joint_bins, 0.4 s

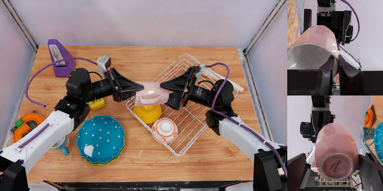R joints 13 89 46 45 -55 92, 332 -68 273, 37 93 1, -1 1 -100, 91. L joints -23 86 56 24 44 -87, 329 15 306, 40 -92 -7, 6 -5 100, 6. Camera -14 13 891, 47 -2 -88, 0 -100 2

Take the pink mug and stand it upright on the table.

116 101 140 20 134 65 185 153 135 166 34 158 203 0
